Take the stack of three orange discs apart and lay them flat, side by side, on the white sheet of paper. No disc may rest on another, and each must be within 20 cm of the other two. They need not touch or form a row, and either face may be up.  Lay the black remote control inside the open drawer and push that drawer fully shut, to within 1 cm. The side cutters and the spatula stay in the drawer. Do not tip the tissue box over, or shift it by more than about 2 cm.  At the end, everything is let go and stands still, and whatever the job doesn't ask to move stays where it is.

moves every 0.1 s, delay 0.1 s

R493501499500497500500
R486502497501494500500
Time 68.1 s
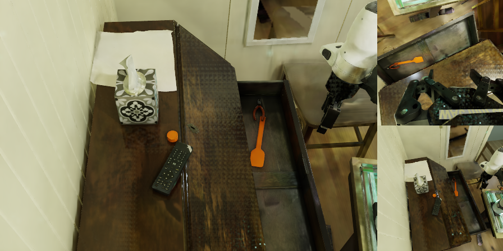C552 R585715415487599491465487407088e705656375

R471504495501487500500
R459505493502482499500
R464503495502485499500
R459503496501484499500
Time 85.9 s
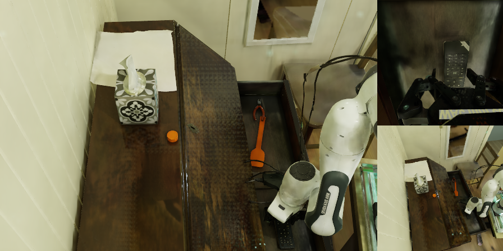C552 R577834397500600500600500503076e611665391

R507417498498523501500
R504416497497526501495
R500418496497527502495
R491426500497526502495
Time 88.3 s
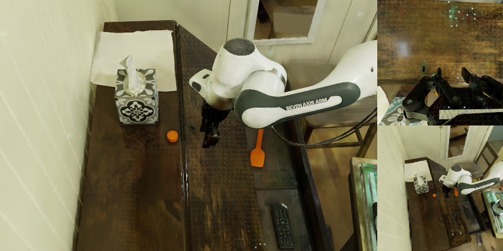C552 R506739422480598497506498400054e632652390

R448486517502517496500
R453497511502512496500
R462502508502510496500
R472510505503507496500
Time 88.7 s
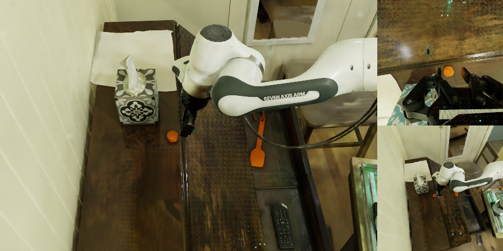C552 R492733425479598499491497400054e621657392

R480514503503505496500
R486515503502504496500
R491514503502504496500
R493512503502504497500
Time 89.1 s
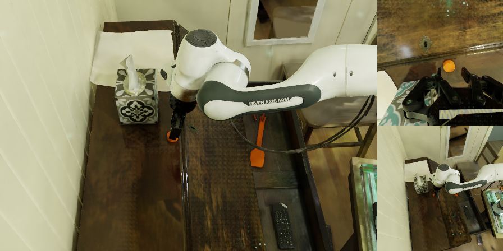C552 R485737425480598499489497401054e614662393

R496508502502503497500
R498508502502503497500
R499508502502503498500
R500510502502503498500
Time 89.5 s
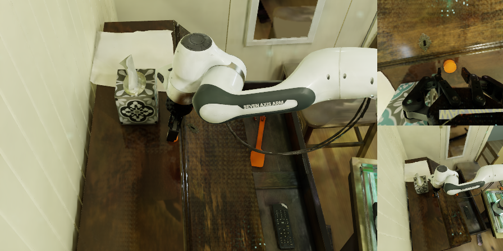C552 R484739425481598499488497401054e612664393

R500510503502503498500
R500508503502503498500
R500506503502503499500
R500504503502503499500
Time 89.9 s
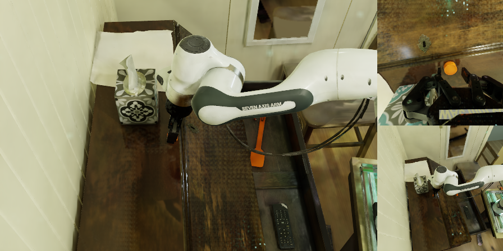C552 R484741425482598499488497401054e612665393

R500503503502503499500
R500503502502503499500
R500503502502503499500
R500503502502503499500
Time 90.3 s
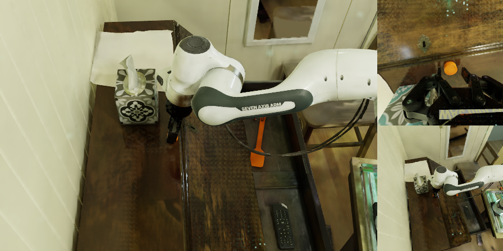C552 R484741425482598499488497401054e611665393

R500502502502502499500
R500501502
hold
hold
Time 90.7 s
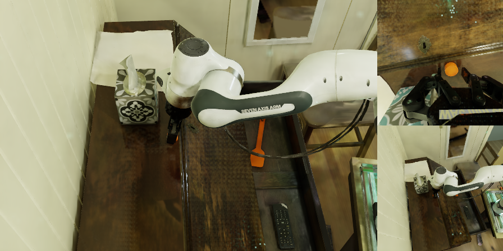C552 R484742425483599501485499401054e611665393

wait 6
R500499500
hold
hold
hold
hold
hold
R501499500500500500460
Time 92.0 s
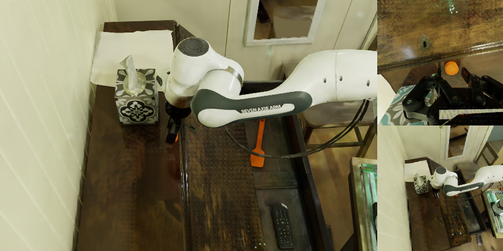C552 R483742426483598502485499401054e611665393

R501499500500500500460
R501499500500500500460
R501499500500500500460
R501499500500500500469
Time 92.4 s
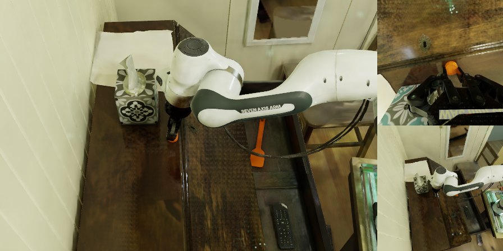C552 R483742426483598502485499401031e611665393

R501500500500500500469
R501500500500500500469
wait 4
R501492500
R501484500
R501478500
R502475500
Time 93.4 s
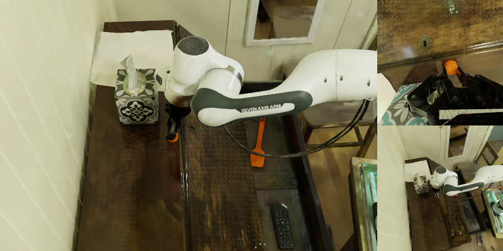C552 R483740426482598502485499401031e611665393

R503481500
R503489501
R503495501
R502498501
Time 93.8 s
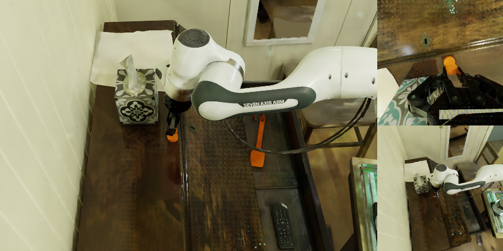C552 R483735425482598502486499401031e612664393

R502499501
R502499501
R502499501
R501498501
R501498501
hold
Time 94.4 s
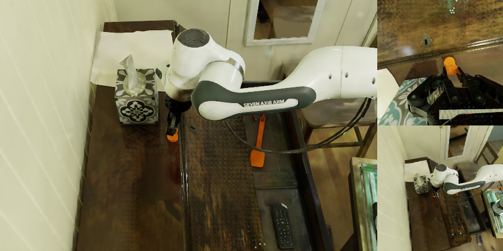C552 R483735425483598502485499401031e612664393

hold
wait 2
R501501511500500502490
R500501521501500503490
R500502535501499506490
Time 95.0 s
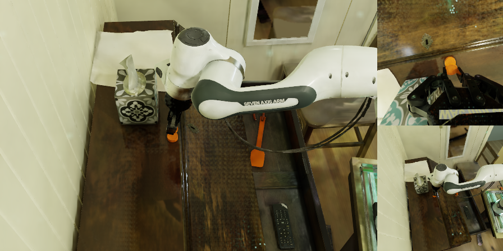C552 R484734427482598502485499401031e612664393

R499503544501498509490
R499505547501497510490
R499506546500497511490
R499505543499497511490
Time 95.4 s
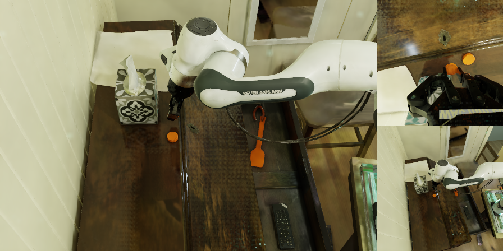C552 R484734441477597505484501401031e613664397

R499504542499497511490
R499503529499497509490
R497503530499498509490
R495503532500499509490
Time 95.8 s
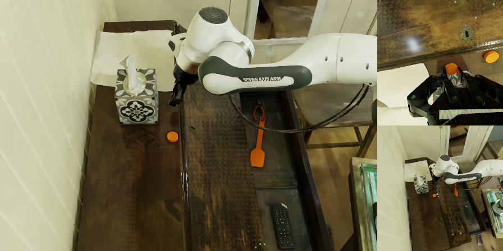C552 R484735455469595506484501401031e614664400

R493503538500499510490
R493505531500499509490
R490506534500500508490
R487506537500501508490
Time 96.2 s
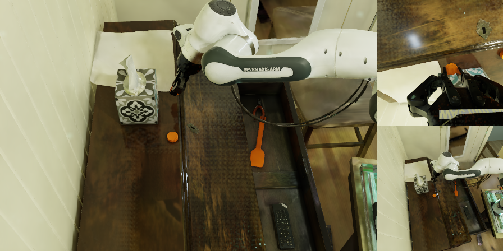C552 R485734465463593507483501402031e614665403

R484505542500502509490
R484503535500501508490
R482503538501502508490
R480502541501503508490
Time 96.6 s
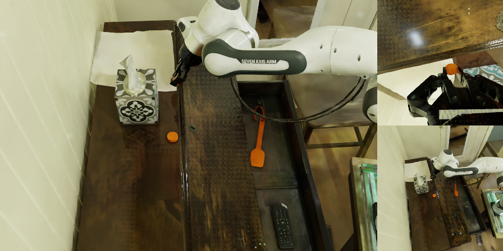C552 R485735476459591509479500402031e613667407

R477501546501504508490
R479502538501503507490
R479502540501503507490
R478502542501504508490
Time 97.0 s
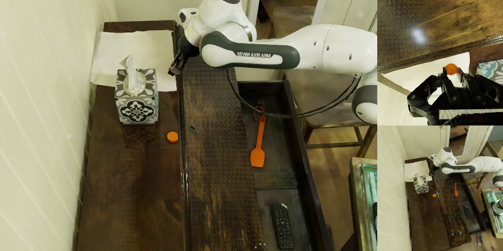C552 R483734487456589512474501403031e611672412

R478501544501504508490
R480502539501504507490
R480507535501503506490
R480510528500503506490
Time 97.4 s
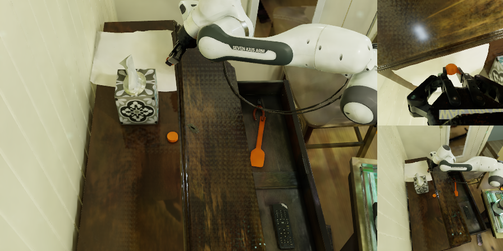C552 R480734498453587516470501405031e608678416

R481511523500503505490
R483511520499502505490
R485510517499502505490
R487507513499501504490
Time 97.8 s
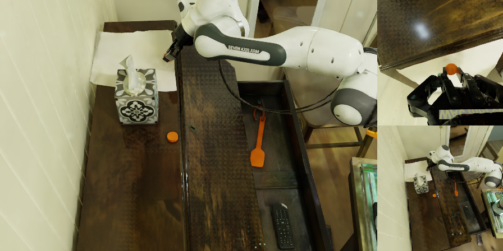C552 R478736505451586518467501405031e605684420

R489508509499501504490
R490509505499500503490
R490511503499500503490
R491513502499500503490
